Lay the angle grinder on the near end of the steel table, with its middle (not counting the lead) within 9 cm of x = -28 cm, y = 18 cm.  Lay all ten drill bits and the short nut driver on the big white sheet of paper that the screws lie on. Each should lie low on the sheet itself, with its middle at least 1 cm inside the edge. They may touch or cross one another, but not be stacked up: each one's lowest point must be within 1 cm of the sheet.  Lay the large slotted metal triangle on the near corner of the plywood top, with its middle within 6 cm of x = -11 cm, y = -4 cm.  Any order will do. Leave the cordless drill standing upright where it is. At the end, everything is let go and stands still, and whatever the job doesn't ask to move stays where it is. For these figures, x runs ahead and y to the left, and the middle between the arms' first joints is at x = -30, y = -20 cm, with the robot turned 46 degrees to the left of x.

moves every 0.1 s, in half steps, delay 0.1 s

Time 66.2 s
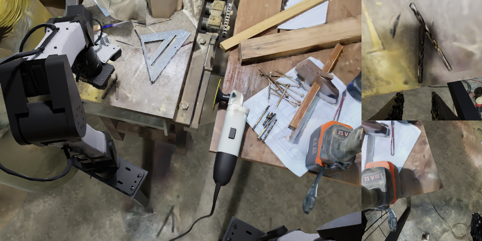C568 R622629287519590539588503452094 L443689354499600503588502453028

L495528487489502500500
L495528487489502500500
L498524488492502501500
L498512494
L497504499
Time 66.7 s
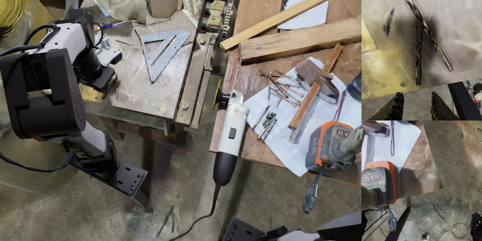C568 R622629287519590539588503452094 L443692353500600499588500452028

hold
hold
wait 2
L501516497
L501530497
L499534498
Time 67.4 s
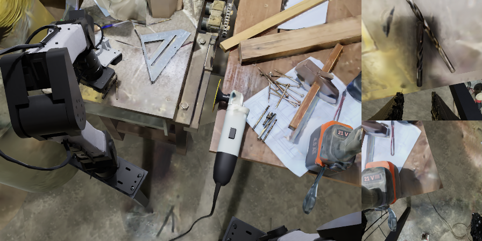C568 R622629287519590539588503452094 L443694353500600499588500452028

L500530504
L499522509
L499520509
L498518507
L498514507
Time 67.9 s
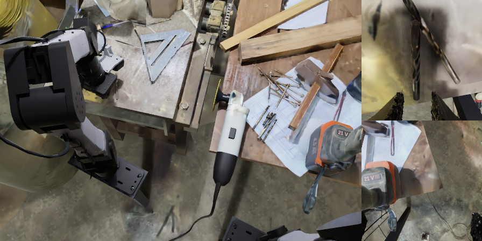C568 R622629287519590539588503452094 L443700352500600498588499452028

L500514504
L500516504
L499514503
L499508503
L499502503
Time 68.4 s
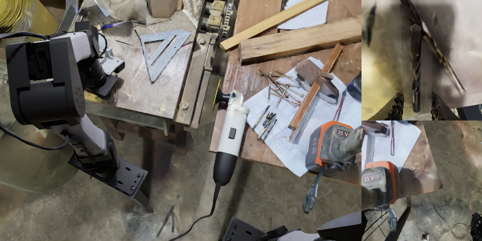C568 R622629287519590539588503452094 L443703353500600498588500452028

hold
hold
hold
hold
L500500500500498500472
L500500500500498500472
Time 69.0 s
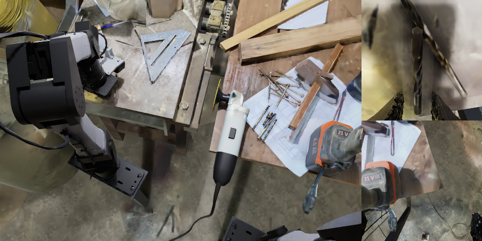C568 R622629287519590539588503452094 L443703353499600499588500452019

L499500498500498500490
L501500497499498498494
L501500497499498498494
L501500497499500498494
L501470497
L503438497
L533406491
L562378493501502497494
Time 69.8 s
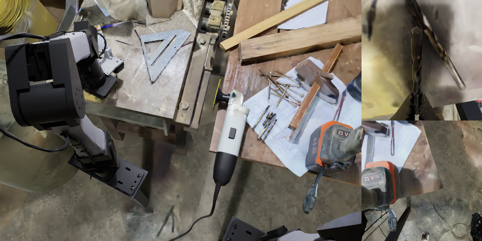C568 R622629287519590539588503452094 L442700352499600498588500452007

L599380483499504496494
L617392465493502494494
L621404453488496492494
L617406452488492492494
L602414460491490493494
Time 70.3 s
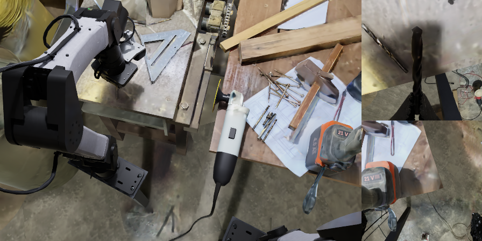C568 R622629287519590539588503452094 L462682351500600499584500445007

L591424463493490494494
L582442462493490494494
L582452464493490494494
L585466465493492494494
L588474468493492494494
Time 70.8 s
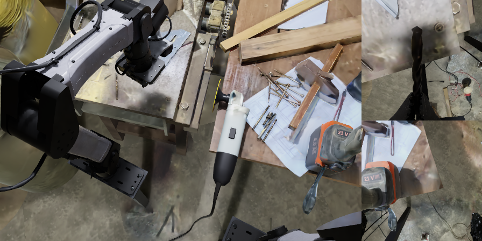C568 R622629287519590539588503452094 L480672346502600498583497445007

L591482469493494494494
L592484471493494494494
L594482472495494493494
L595482474497494493494
L599482474497494493494
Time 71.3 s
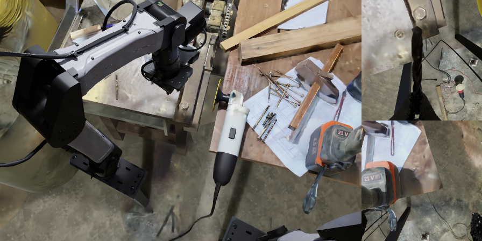C568 R622629287519590539588503452094 L496671340503600494583495444007

L599482474499494492494
L602484475498494490494
L602484475500496489494
L605482476499496487494
L608482475499496487494
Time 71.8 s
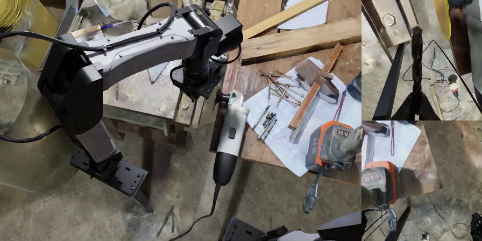C568 R622629287519590539588503452094 L512671334503600493582494443007

L608488473499496487494
L606492469499498487494
L604500468498498490494
L604506468498498488494
L603514466498498488494
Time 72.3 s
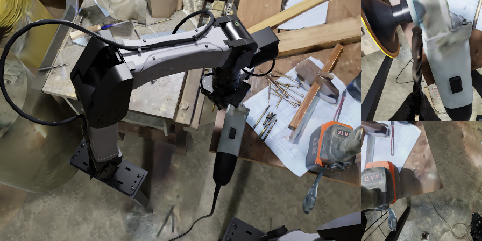C568 R622629287519590539588503452094 L529673329504600492582492443007

L600518465498500488494
L600520465498500488494
L602522464499500486494
L602522464499500486494
L604522464499500486494
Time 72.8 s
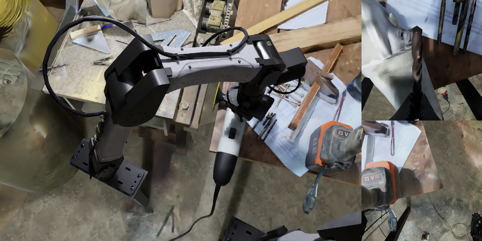C568 R622629287519590539588503452094 L543680323505599491581490442007

L602526464497500486494
L592526466497500486494
L573518472498500488494
L556518478498500490494
L547518482498500490494
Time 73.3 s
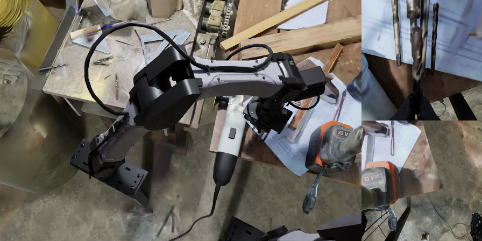C568 R622629287519590539588503452094 L556688319507599490580488441007

L541520484498500490494
L538520483498500490494
L532520483499502492494
L525522482498502494494
L519526482
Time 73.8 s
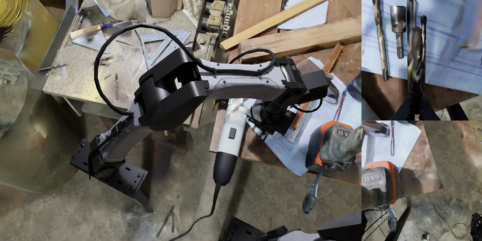C568 R622629287519590539588503452094 L560691319511599490580486442007

L514528482
L514528482
L514524482
L515518483
L514512482
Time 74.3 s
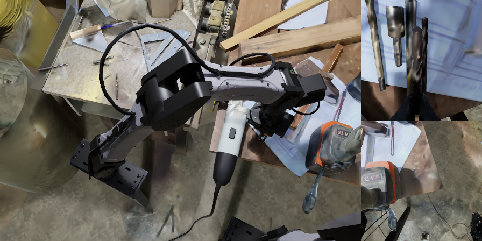C568 R622629287519590539588503452094 L560695319510599490580486442007

L514508482
L512508482
L512508482
L511508483
L509504490
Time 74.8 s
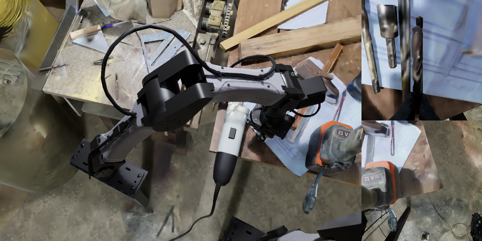C568 R622629287519590539588503452094 L561696318511599490580485441007

L507500495
L504496500
L503496503
L503496503
L503496503
L503496503
L503496501
L503496501
L503496501
L503496501
L503496501
L503496501
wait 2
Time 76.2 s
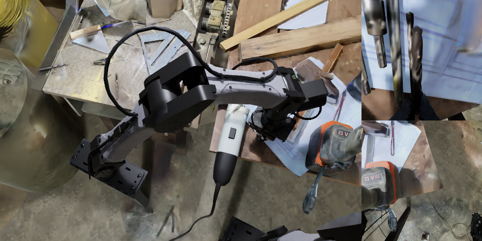C568 R622629287519590539588503452094 L561696317511599489579484441007

hold
hold
L499498503500500500514
L499500503500500500506
L498500501
hold
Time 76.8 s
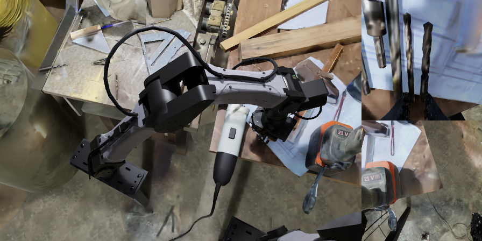C568 R622629287519590539588503452094 L562696317512599489579484441014

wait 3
L493470503
L485440506500498500500
L454410520501490502500
L420388531501482504500
L392376542501476504500
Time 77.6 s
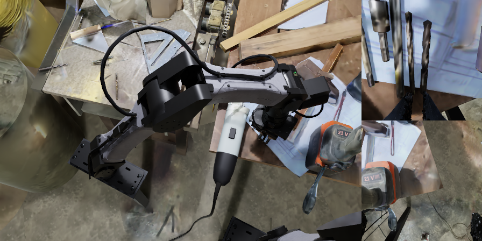C568 R622629287519590539588503452094 L560691317512599489580484442013

L376382546503474507500
L375416538501476513504
L382448529500480517500
L385472525498482518500
L386480527500482517500
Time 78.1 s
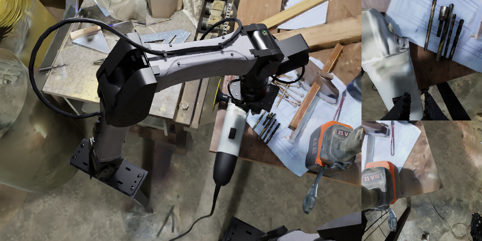C568 R622629287519590539588503452094 L544672326515599492587483455016

L387484529501484513500
L388486531504484511500
L389490530504486509500
L391492530504488511500
L393496529504490511505
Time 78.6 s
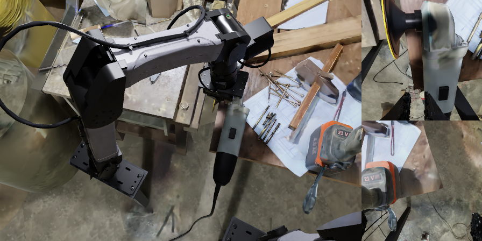C568 R622629287519590539588503452094 L527670333512599492593486467016

L393498529504490511505
L392504527502490512500
L394508524502492510500
L395514522502492510500
L397518521504492509500
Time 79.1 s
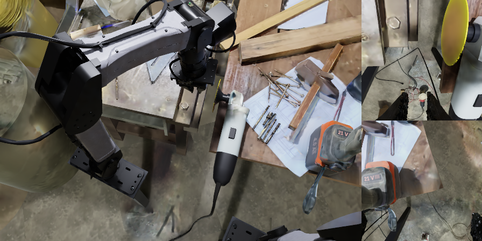C568 R622629287519590539588503452094 L509671340510599494597489478020

L402522523504492509500
L407526526505494509500
L412528528507494508500
L415530529507494506500
L415528531508494505505
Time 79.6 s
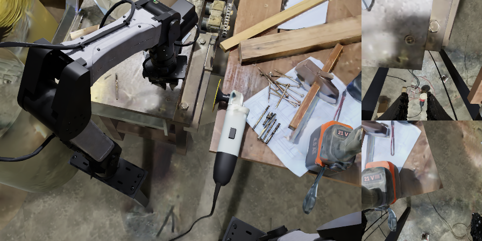C568 R622629287519590539588503452094 L492676345506600493599493489020

L415530531508494505505
L415530529508494505500
L415530529509494507500
L417530528509494507500
L417530530507496508500
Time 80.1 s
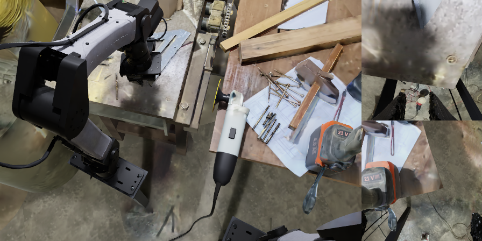C568 R622629287519590539588503452094 L476683352505600495600495500024

L417532528507496508500
L420534527505496509500
L441532514501500508500
L450530509499502509505
L455528507498500507505
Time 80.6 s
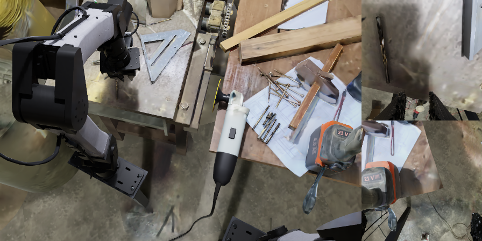C568 R622629287519590539588503452094 L463687358504600499600496508025

L455528505498500507500
L455526500497498508500
L464522497497500508500
L470520495497502508500
L472520494496502506500
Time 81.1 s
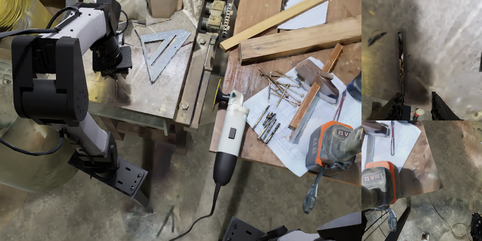C568 R622629287519590539588503452094 L457690361503600500599497511028

L472520494496502506500
L472520494496500506500
L474518493496500506500
L477516492498502505500
L483514489496502506500
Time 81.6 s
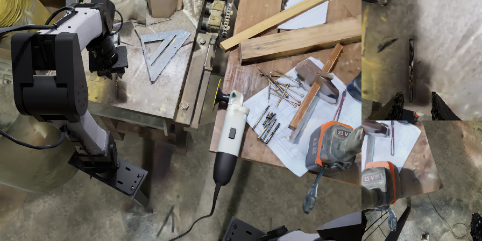C568 R622629287519590539588503452094 L454691362503600500599497512028

L487512488496502506500
L488512485496502506500
L488512485496502506500
L488512485496502506500
L490510487495502504500
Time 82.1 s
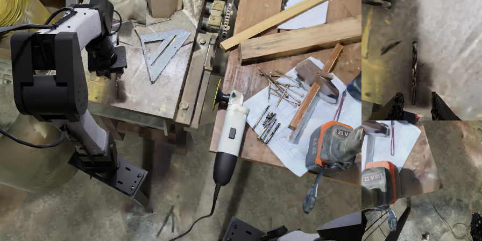C568 R622629287519590539588503452094 L453692362502600500599498512028

L493506492
L496502495
L499502496
hold
hold
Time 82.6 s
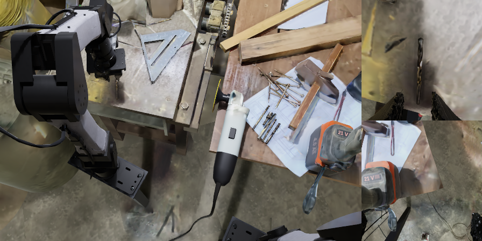C568 R622629287519590539588503452094 L451693361500600499599500511028

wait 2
L500516500500504500500
L500530500
L499534503500506500500
L499528509
L499522515506504500500
L499518513506502500500
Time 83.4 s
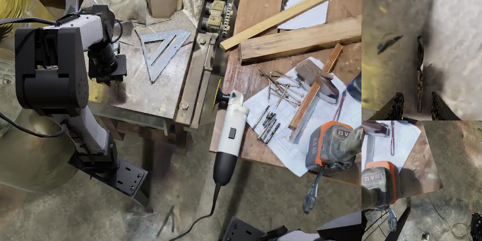C568 R622629287519590539588503452094 L451698360500600496600500509028

L500518511
L500514511
L500514511
L500514511
L501512508
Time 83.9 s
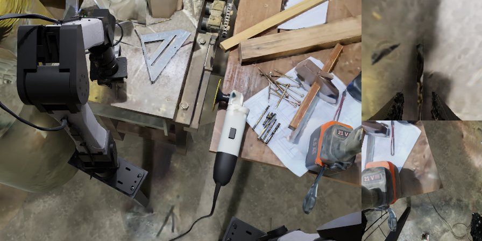C568 R622629287519590539588503452094 L451702360500600497600500508028

L501508508
L501502508
L500500506
L500500506
L500500506
L500500504
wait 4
L500500504502500499472
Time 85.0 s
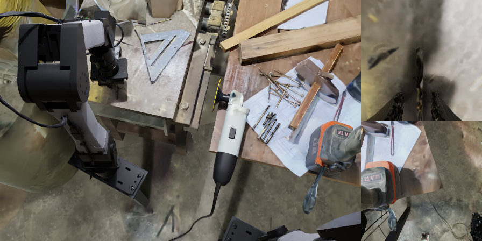C568 R622629287519590539588503452094 L451703360500600497600500508028

L501500504502500499472
L501500502500500500490
hold
hold
hold
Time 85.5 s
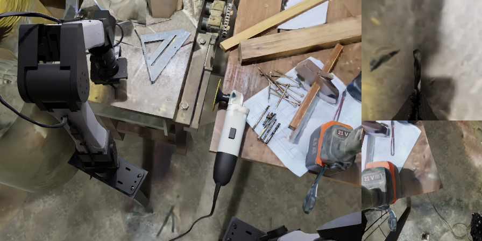C568 R622629287519590539588503452094 L451703361500600498600501508005

L502470499
L502440499
L532406494502506499496
L560378489502512499496
L593374474502518499496
L610384457496518500496
L609400444492516501496
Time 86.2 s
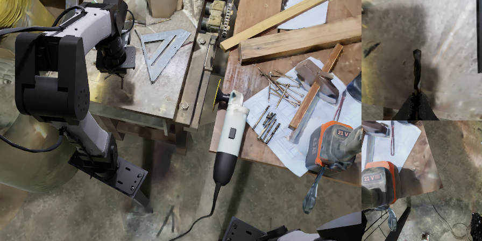C568 R622629287519590539588503452094 L461688362500600502600500498005

L602404443492512501496
L587414449494508500496
L574422454496506501496
L569436456496504501496
L569446458494504502496
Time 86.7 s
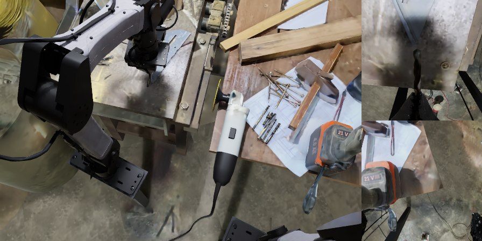C568 R622629287519590539588503452094 L482675356500600501599500483005

L572460459494504502496
L573474463493506503496
L575484462493506503496
L576484464494506502496
L577482466496506501496
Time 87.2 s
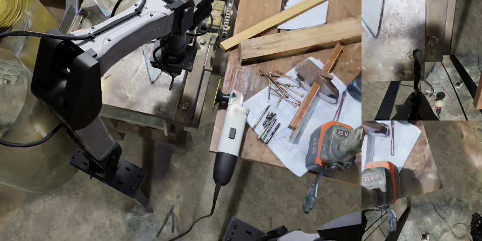C568 R622629287519590539588503452094 L499671351500600500596501473005

L578482468496506501496
L578484468496506501496
L578484468497506503496
L577484466497508503496
L577484466497508503496
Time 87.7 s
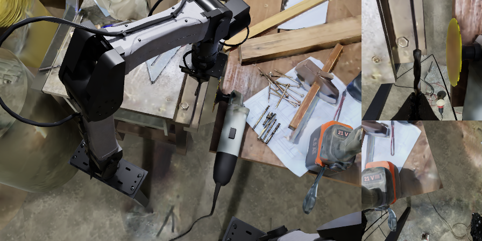C568 R622629287519590539588503452094 L516671347500600501593500464005

L574486465497508503496
L572490463495508504496
L572496463495508504496
L570502464495510504496
L568510465495510504496
